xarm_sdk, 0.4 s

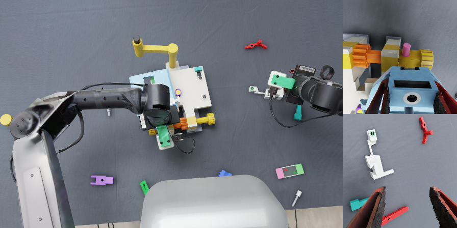R 462 -346 188, 53 -5 -85, 80 -32 51, 44. L 383 59 146, 0 0 -100, -13 99 0, 42. Camera 169 47 1035, 26 -3 -97, -10 -99 0
right.set_servo_cartesian([462.4, -345.8, 188.2, 148.9, -7.4, 72.4])
right.set_gripper_position(379)
left.set_servo_cartesian([383.1, 58.9, 146.0, -179.7, 0.0, -172.5])
left.set_gripper_position(356)

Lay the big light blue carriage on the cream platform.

right.set_servo_cartesian([462.5, -346.0, 188.1, 149.0, -7.4, 72.4])
right.set_gripper_position(383)
left.set_servo_cartesian([354.7, -31.4, 145.7, -179.5, 0.5, -175.4])
left.set_gripper_position(0)
